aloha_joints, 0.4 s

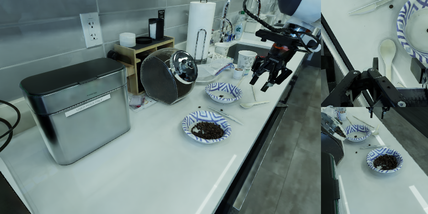R joints -6 1 -9 -139 33 133 57, 472 -49 90, 6 41 -91, 99 -13 1, 51. Camera 81 566 406, 74 -38 -55, -45 -89 1
[-0.106, 0.017, -0.158, -2.424, 0.579, 2.322, 0.993, 0.60]

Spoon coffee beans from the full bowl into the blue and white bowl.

[-0.108, 0.023, -0.163, -2.416, 0.566, 2.316, 1.003, 0.59]
